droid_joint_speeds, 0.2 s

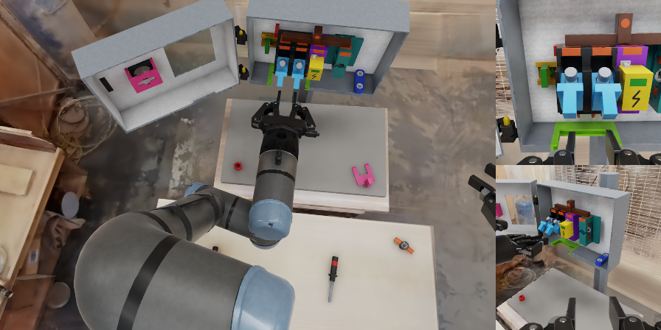R joints -80 -74 -146 13 113 -11, 448 -280 1215, 74 53 -41, 58 -82 0, 34. L joints -108 -131 -114 53 101 -3, 666 36 1088, 97 -10 -21, -10 -99 0, 31. Camera 247 80 1769, 35 5 -94, 5 -100 -3

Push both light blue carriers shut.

[0.00, 0.00, 0.00, 0.00, 0.00, 0.00, 0.61, 0.01, -0.01, 0.06, -0.05, -0.01, 0.00, 0.64]
